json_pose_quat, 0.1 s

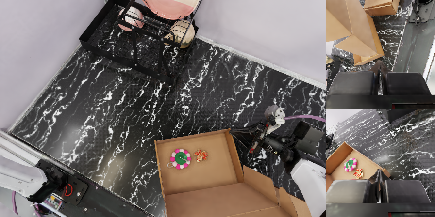R 403 -145 79, 14 97 -20, 92 -20 -34, 0. L 28 -20 183, 53 -70 -48, -82 -26 -51, 0. Camera 146 -20 750, 31 17 -94, 45 -89 -1
{"right": {"position": [0.403, -0.145, 0.079], "rotation": [0.490, -0.666, -0.399, -0.397], "gripper": 0.000}, "left": {"position": [0.028, -0.020, 0.183], "rotation": [0.077, 0.617, -0.601, 0.502], "gripper": 0.000}}

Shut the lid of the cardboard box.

{"right": {"position": [0.402, -0.146, 0.064], "rotation": [0.481, -0.685, -0.391, -0.383]}, "left": {"position": [0.032, -0.035, 0.201], "rotation": [0.067, 0.601, -0.597, 0.528]}}
